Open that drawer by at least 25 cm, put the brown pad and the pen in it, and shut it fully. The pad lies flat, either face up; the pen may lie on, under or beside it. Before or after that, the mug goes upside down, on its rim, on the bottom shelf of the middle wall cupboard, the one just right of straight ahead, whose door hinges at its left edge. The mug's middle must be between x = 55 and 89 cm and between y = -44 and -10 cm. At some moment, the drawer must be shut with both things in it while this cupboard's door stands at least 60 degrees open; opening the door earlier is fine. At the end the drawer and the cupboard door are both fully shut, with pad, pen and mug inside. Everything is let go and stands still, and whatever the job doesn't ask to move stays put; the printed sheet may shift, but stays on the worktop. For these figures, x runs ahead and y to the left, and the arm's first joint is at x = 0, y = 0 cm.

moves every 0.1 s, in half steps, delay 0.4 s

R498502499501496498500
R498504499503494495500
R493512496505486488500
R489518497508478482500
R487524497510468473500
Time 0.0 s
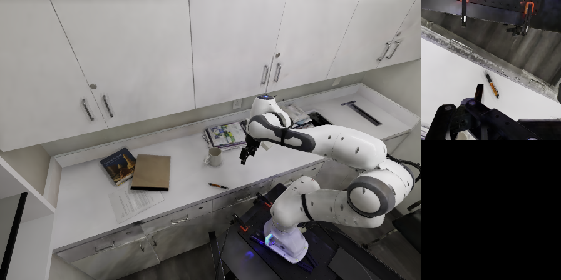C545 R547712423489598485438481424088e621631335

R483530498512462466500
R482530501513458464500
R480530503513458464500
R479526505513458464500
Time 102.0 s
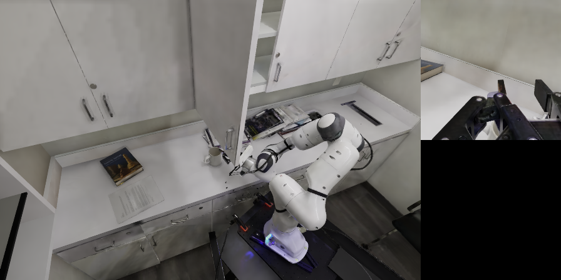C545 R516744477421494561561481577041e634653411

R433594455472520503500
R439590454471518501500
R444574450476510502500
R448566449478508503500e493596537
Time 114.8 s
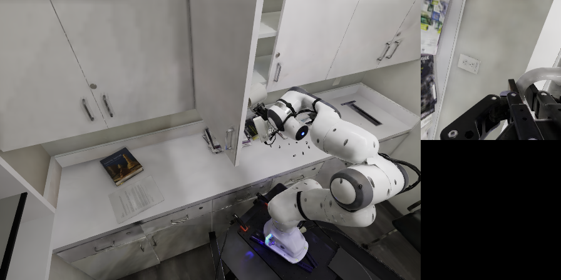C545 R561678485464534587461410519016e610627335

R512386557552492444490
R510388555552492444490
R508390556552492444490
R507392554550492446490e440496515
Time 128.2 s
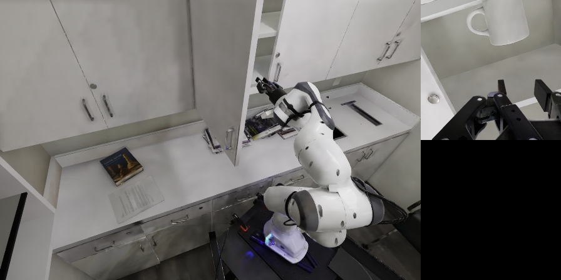C545 R561632487456487589416471455041e583633318

R485452399485470537500
R491468424488476528500
R491472430488476526500e594556478
R489474433486474524500e589556484
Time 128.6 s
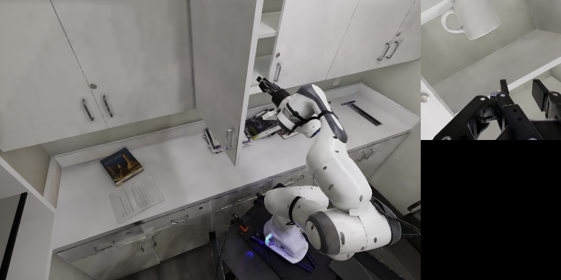C545 R558624474451485586426455450035e594640308

R489472433483472523495
R490470428483470523495
R490470428485470520494
R491470430485470520500
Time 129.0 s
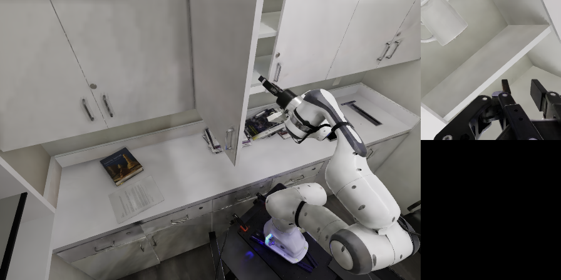C545 R556617461441482579442442443032e609649302

R490470428484468518495
R490470428482468517500
R493468423481466513494
R494466419478466512500
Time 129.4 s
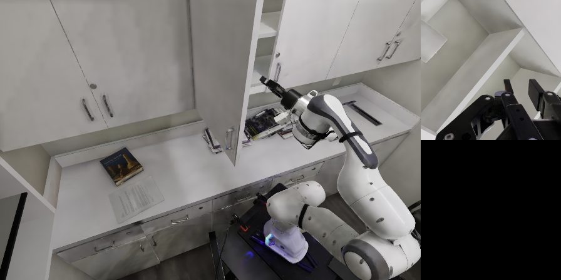C545 R554613451432482571456433441026e619657300

R497464414475466508495
R500460411475468506500
R506462433481476505500
R508460432480478501500
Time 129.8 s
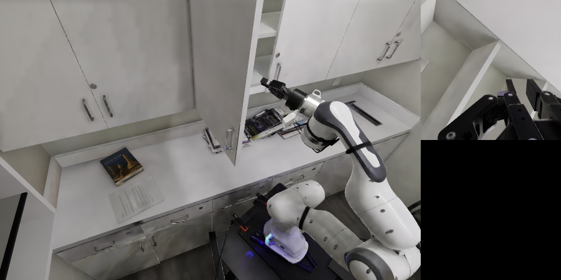C545 R552608440422483560470425441020e623665297

R507460428476478496500
R507460436478480495500
R510456432475480492493
R508456426472480488493
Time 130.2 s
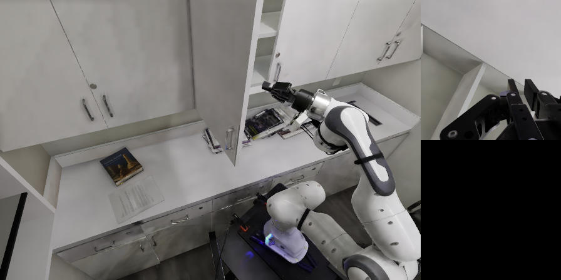C545 R550605427413488549481418446016e623671294

R509458436477484489494e482476502
R508456432473486484500e481468505
R505458429472488478500
R506460449477492481500
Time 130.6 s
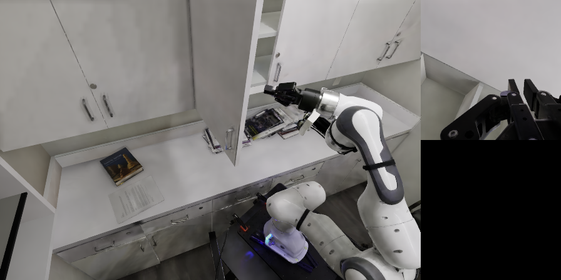C545 R549603415408498539482413454012e621673293

R502458450476496477493
R493460448472496472493
R486462444468498465493
R479460443467500461500
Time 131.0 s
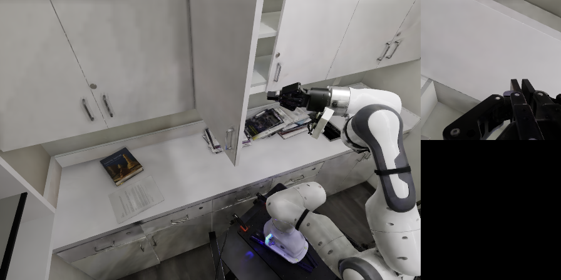C545 R549600402406512531477409465009e620672292

R475462451469504458500
R472464455470506456500
R469466460472508455500
R466466463472508455500
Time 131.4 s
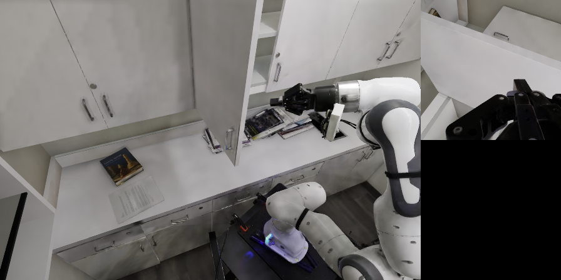C545 R549600392408528526466409475002e619670293

R461468469474510455500
R458470473476510454500
R455474478480512453500
R451476479482512453500
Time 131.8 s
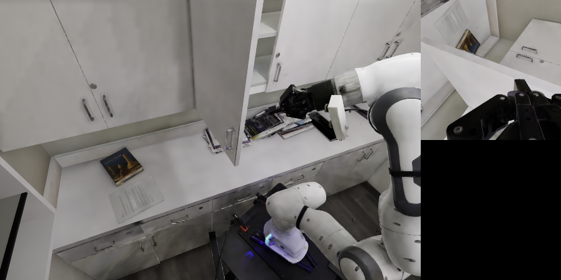C545 R545601381419554522443418494000e615660297

R448480482484512453500
R447482485484512453500
R442486492486514452500
R437490497490514453500
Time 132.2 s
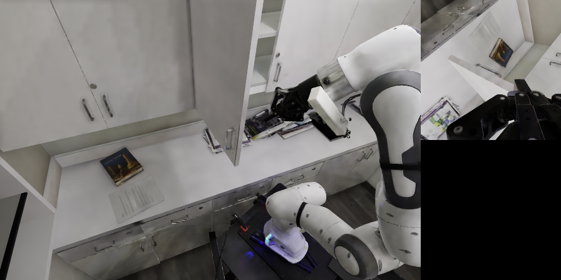C545 R540602374436575519425434509000e610650302

R432496507495516454500
R429502512496516453500
R423512522499518457500
R421518528504518460500
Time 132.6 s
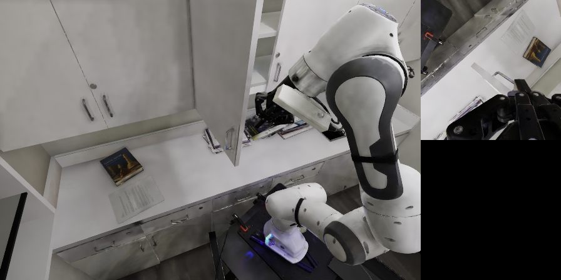C545 R534606370460590517413456523000e601641308

R438508526503510472500
R442512531507508478500
R443518535509508479500
R445520535510508481500
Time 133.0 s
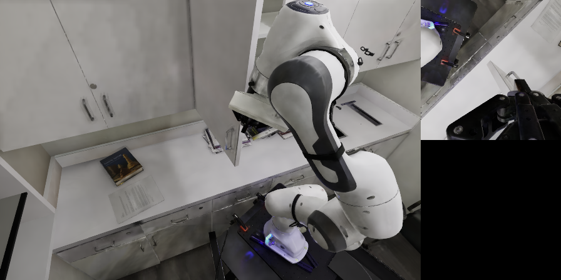C545 R525611371486597519409480537000e590634315

R440530542514508480500
R437536553518508481500
R438540557518506483500
R441548562520506482500e466510496
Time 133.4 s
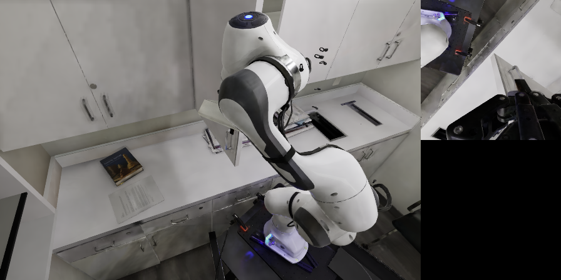C545 R518617376504597523412492546000e581633317

R448554565522504482500
R452558564525504483500
R457562565525502483500
R463562565527502483500
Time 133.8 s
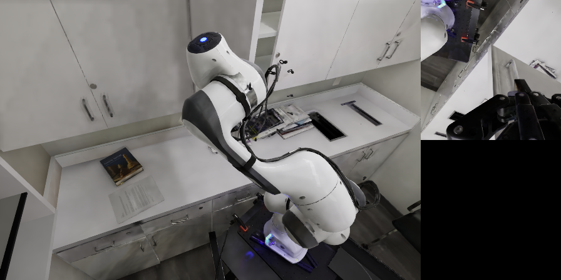C545 R513623381517594529416499554000e575634317

R467560564527500483500
R471544549521498486500
R473536540518496489500
R474528535516494492500
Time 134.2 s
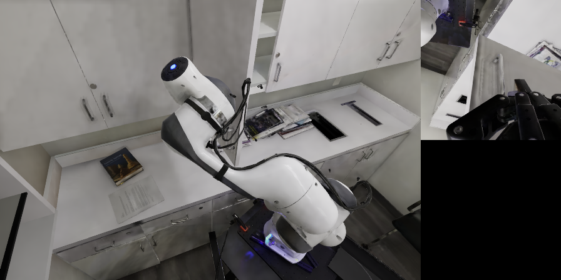C545 R508633391530588537420502560000e570636316

R473524532515492494500
R472522530511492495500
R471518524509492496500
R472514521507490496500
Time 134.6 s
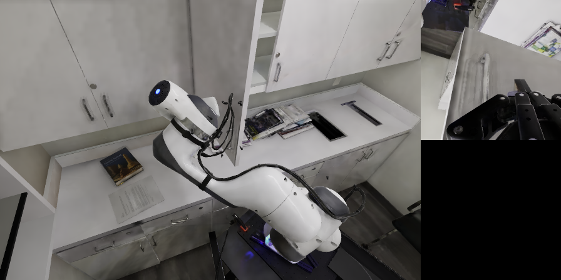C545 R506642400541580544424503565000e565641312

R472510519508490498500
R471508518506490499500
R471508516506490499500
R469508516506490499500
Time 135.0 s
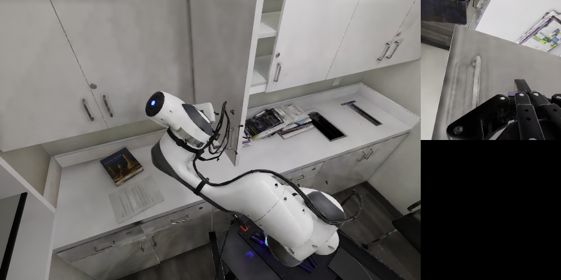C545 R506646403545575548426502567000e563643310

R470504512504488499500
R471500507502488500500
R470496505502488501500
R470494503500486502500
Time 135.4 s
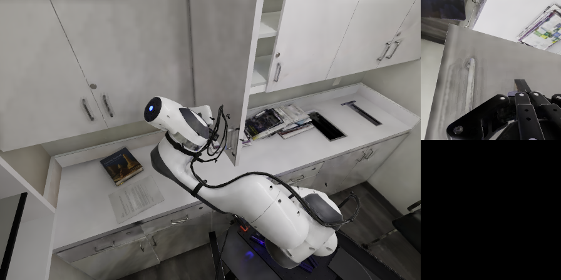C545 R506649406548573549427502568000e562644309

R470494503500486502500
R470494503500486502500
R475496500499488502500
R481496497496490501500
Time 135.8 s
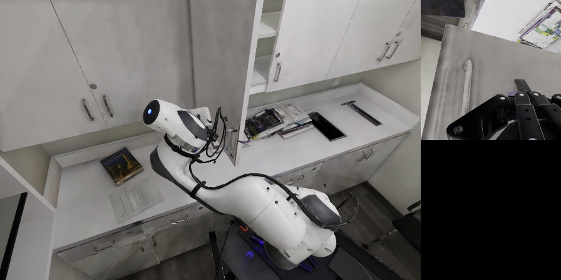C545 R506650407549571550428502569000e561645309

R488498495496492501500
R490500494496496501500
R493502496
R497502497
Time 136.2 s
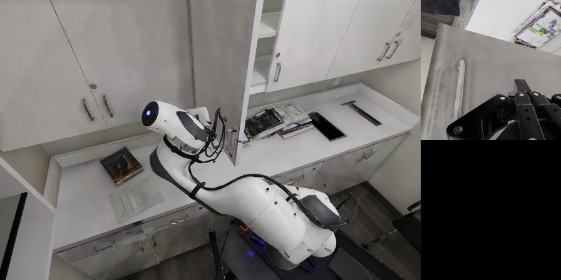C545 R503649408547571553425500566000e561645309

R500502498
hold
hold
hold
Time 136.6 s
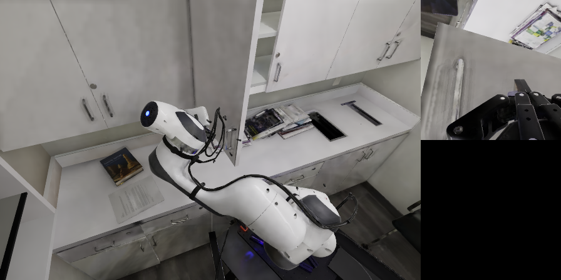C545 R502649407546571554424501565000e561645309

R507500502
R514500505500500500500
R529500509501500498500
R543500514505500497500
R556502519507498494500
R566500523511496493500
R566498523513494493500
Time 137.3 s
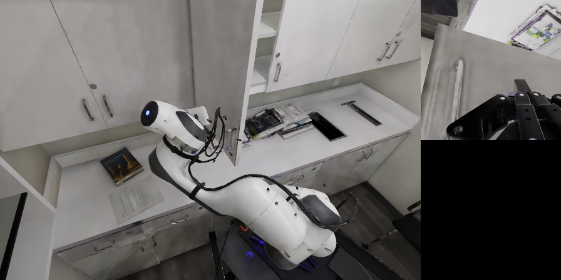C545 R502649407545571553423501564000e562645309

R563498521513492493500
R558498518511492493500
R554496517511492493500
R552496520509492494500
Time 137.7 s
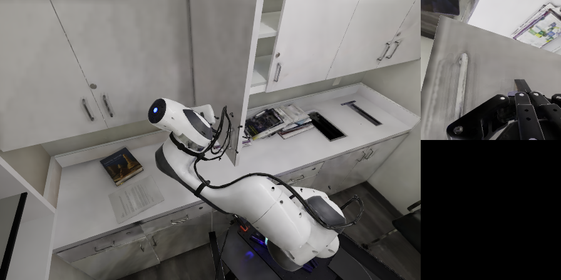C545 R507649409545572553423501564000e564645308

R555496521509490494500
R560496524509490496500
R565498527509488496500
R574498533507486496500
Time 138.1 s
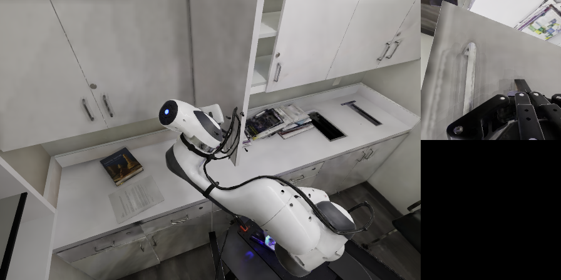C545 R513649411544571556421501561000e569646305

R580500538507484496500
R590500547507482494500
R598502554509478494500
R600502561509478494500
